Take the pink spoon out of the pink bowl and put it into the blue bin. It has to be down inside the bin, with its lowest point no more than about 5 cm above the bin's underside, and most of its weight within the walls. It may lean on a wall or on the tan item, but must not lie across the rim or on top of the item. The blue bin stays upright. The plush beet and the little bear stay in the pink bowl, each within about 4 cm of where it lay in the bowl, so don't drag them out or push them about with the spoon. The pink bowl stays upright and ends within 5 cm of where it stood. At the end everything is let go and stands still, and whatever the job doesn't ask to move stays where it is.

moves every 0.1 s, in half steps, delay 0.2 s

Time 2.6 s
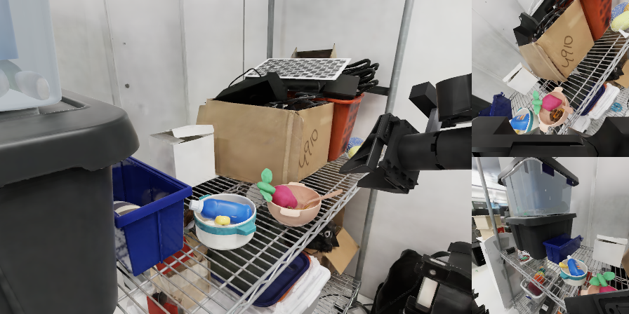C521 R552553371456537582578561515048

R512554496484506506500
R510550496486506506500
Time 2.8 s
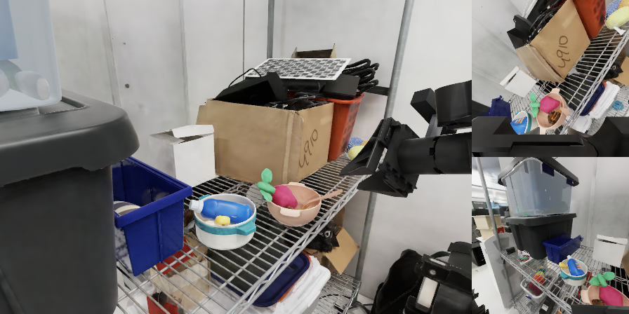C521 R553555372457537582577563511048

R510550496486506506500
R514552500486506506500
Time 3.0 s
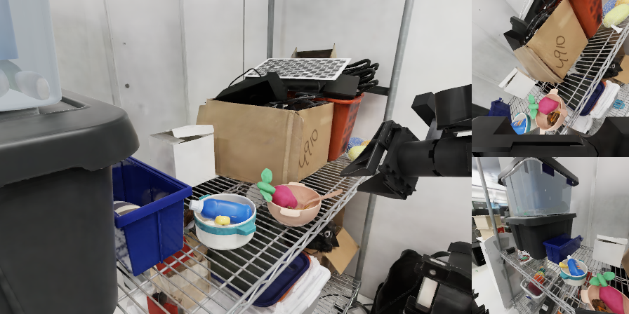C521 R553556373457537582576565510048

R516554500484508504500
R514550498486506504500
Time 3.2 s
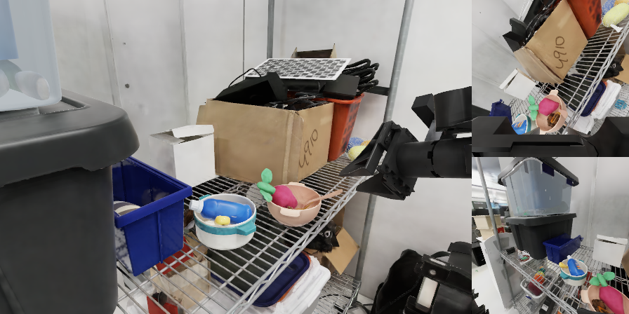C521 R554556374458536583575566509048

R510542496488504502500
R510536496490504500500
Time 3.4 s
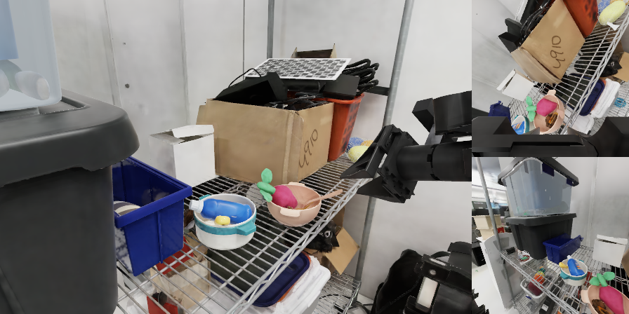C521 R554558374458537583574567507048

R508536494490502500500
R508536494490502500500
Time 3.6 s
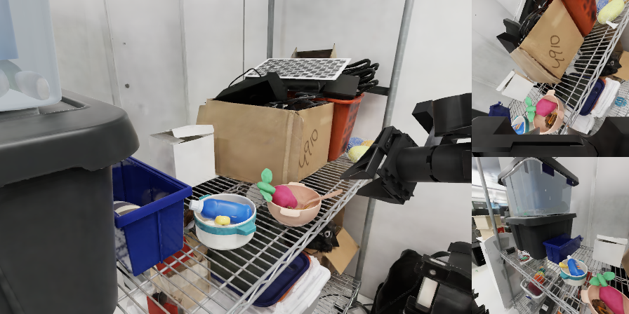C521 R554558374458537583574567507048

R508536494490502500500
R508530494492502500500
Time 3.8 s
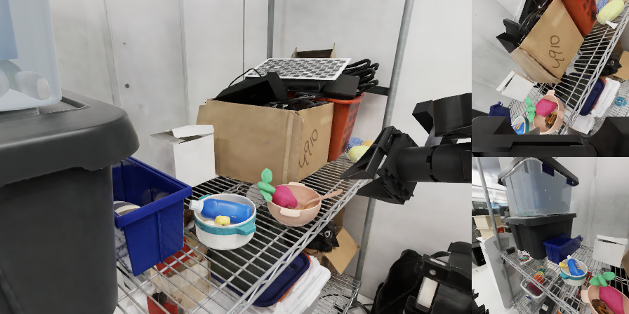C521 R554559374458538583573568506048

R504520492494500500500
R502514492
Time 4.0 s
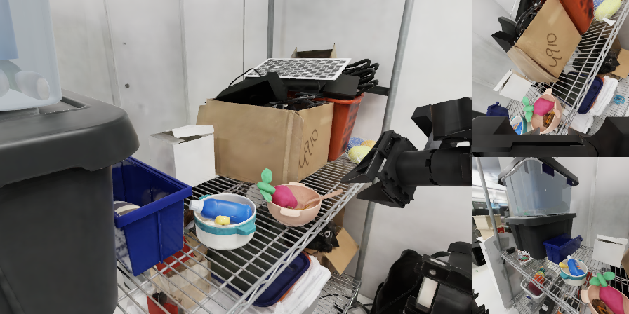C521 R555561374459539582574568504048

R502512492
R500512492
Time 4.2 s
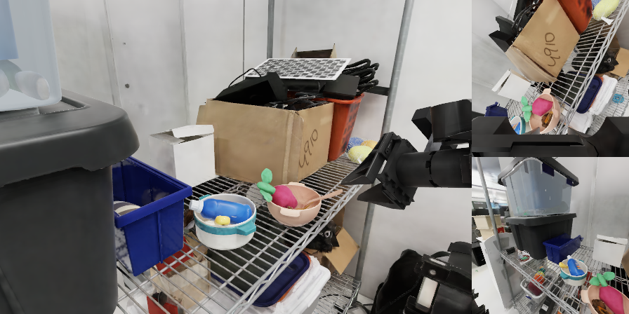C521 R555561374459540582573568504048

R500508494
R500504496
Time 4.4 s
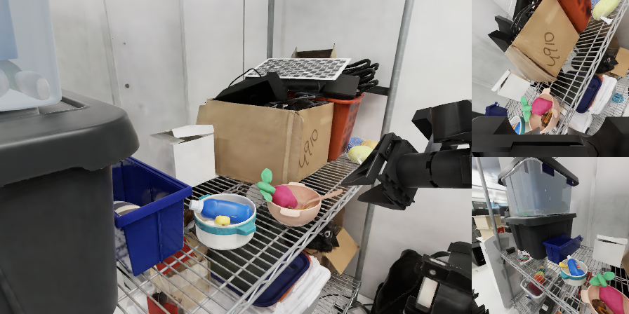C521 R555562374459540582574568503048

hold
hold
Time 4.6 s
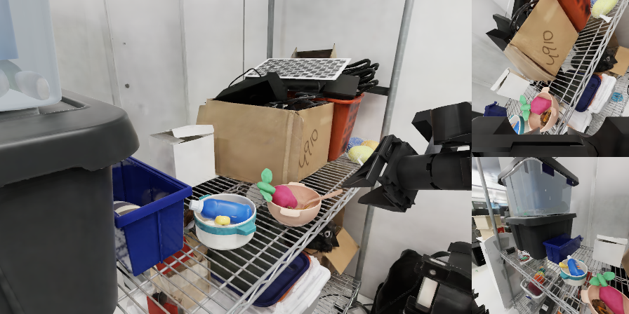C521 R555563374459541582573568503048

R496506508496504504493
R492512518494506510493
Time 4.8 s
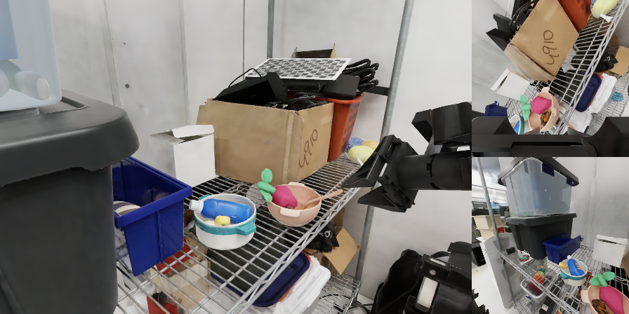C521 R555563374459541582573568503048

R487516530492510516495
R483506542494512520500
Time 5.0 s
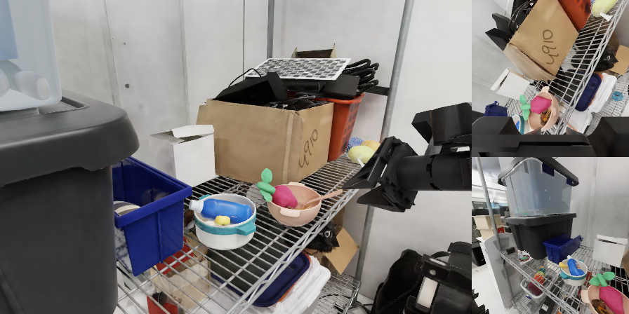C521 R555565373459542581572569501040

R485484542500510518500
R483474544502510516500
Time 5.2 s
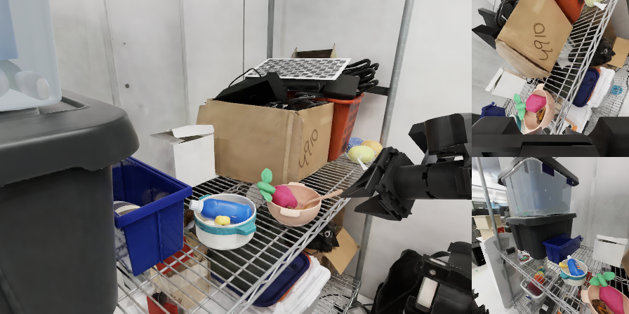C521 R555570374459545579570572495036

R483474544504508514500
R485480544504508514500
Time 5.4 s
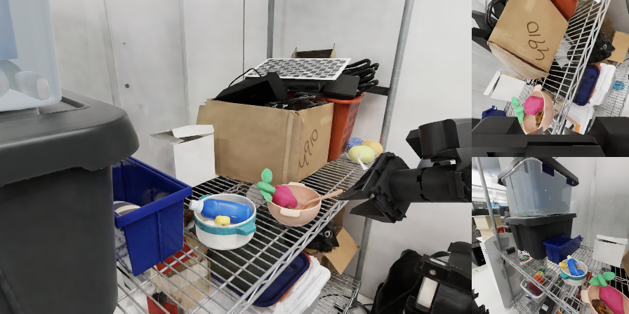C521 R554570376459545580566574492036

R487482538502508512500
R487482536502508512496
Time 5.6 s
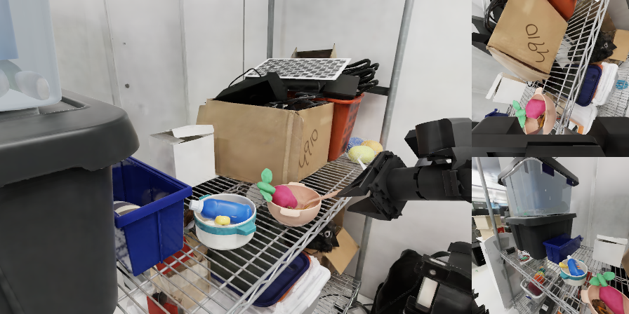C521 R553570378459544580564576491036

R487478538504508512500
R487480538504508510500
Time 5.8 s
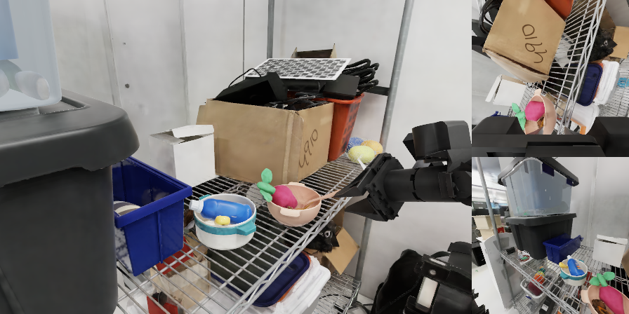C521 R553571379459544580562578488036

R489480534504506508500
R491478530506506506500
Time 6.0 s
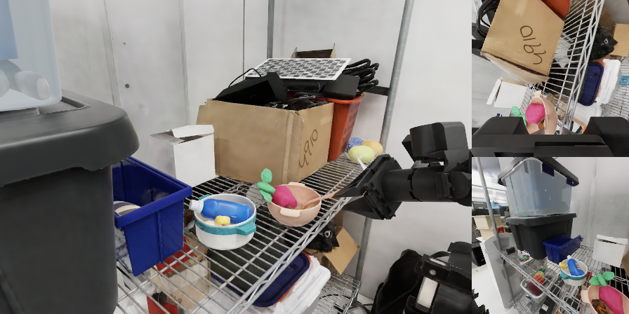C521 R553572380459544580559579486031

R492476526508504504500
R492476524508504502500
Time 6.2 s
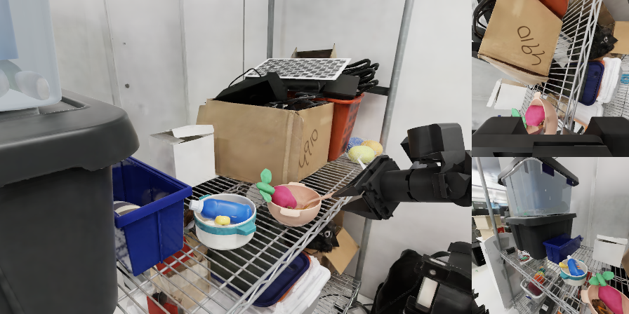C521 R552572381459544580557580485031

R492476522508502500500
R492476522508502500500
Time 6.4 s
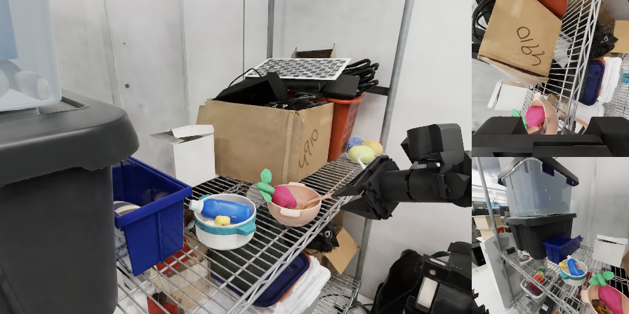C521 R552572381459544580557581485031

R494480518506502500500
R494488510
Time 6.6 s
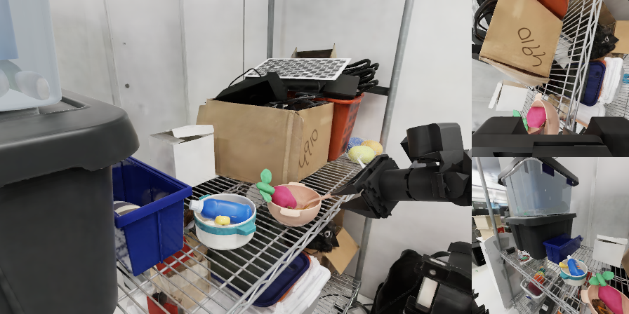C521 R552570383459542581557581486031

R496496504
hold
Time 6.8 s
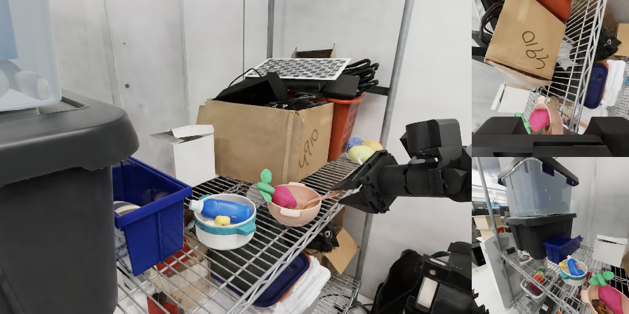C521 R552569384460541582557581487031

hold
hold
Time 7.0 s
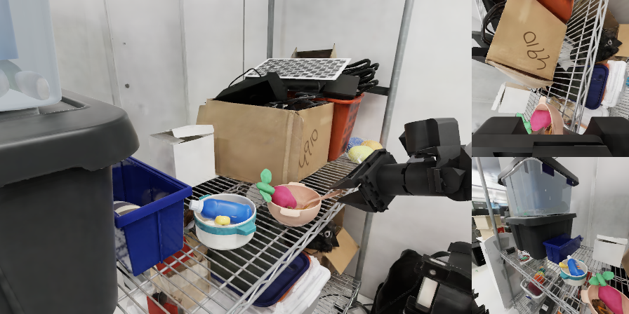C521 R551569384460541582557581487031

R498500500500500500468
R498500500500500500468
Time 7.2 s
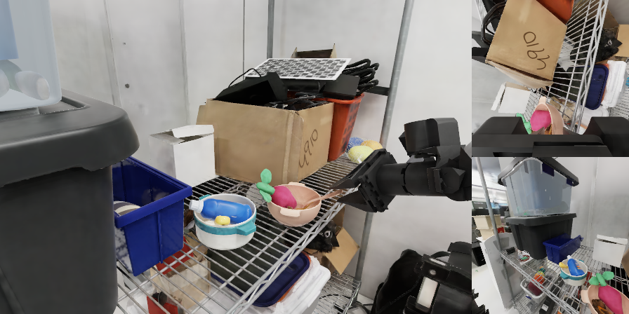C521 R551569384460541582557581487031

R498500498500500500483
hold
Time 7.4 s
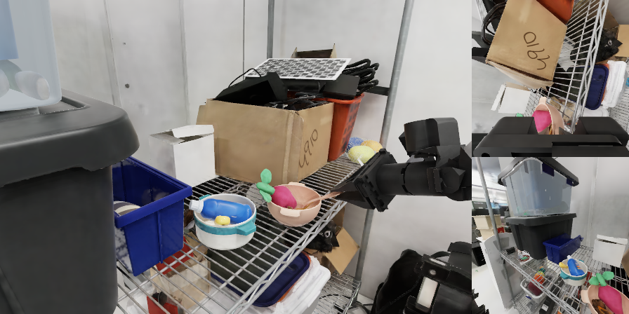C521 R551569384460541582557581487003

hold
hold
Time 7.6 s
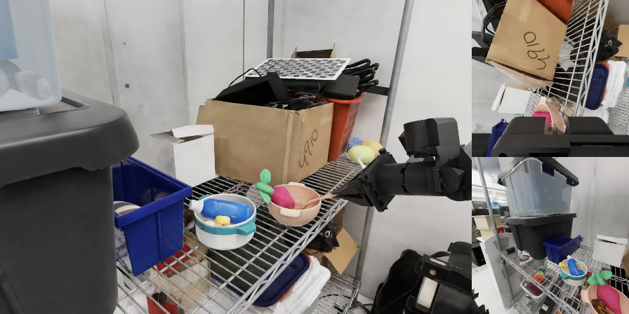C521 R551569384460541582557581487003

R500476502506500502497
R500450506510502504497
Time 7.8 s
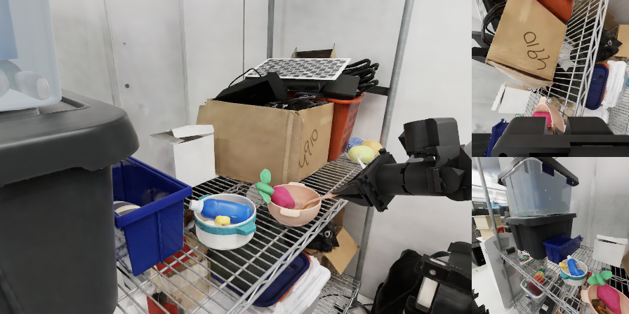C521 R551569384460541582557581487003

R502446508510502502497
R502440510508502500497
R504436514506500496497
R504430518508500492497
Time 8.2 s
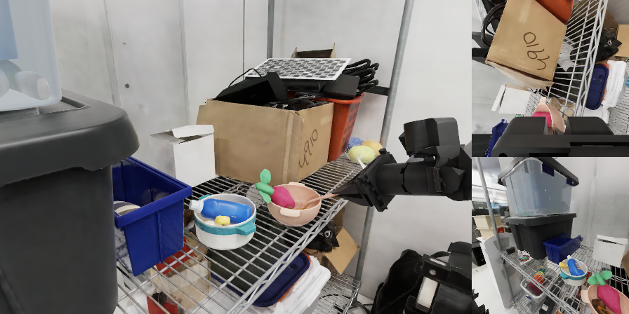C521 R551569384461542582557581486003

R504428516508496488497
R506430514508494484497
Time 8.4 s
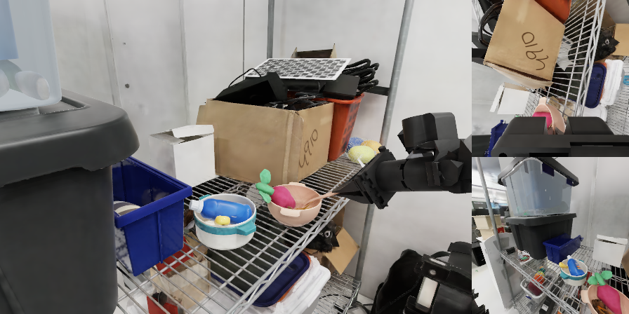C521 R552567385461545581557580483003

R506430512510492482497
R506432512510490482497
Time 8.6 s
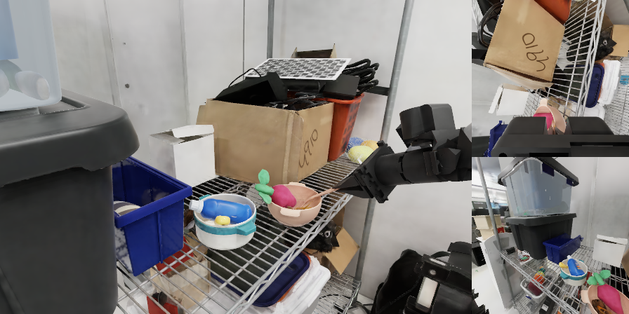C521 R552565386462549579561577481003

R506434510508490480497
R508436508508490480497
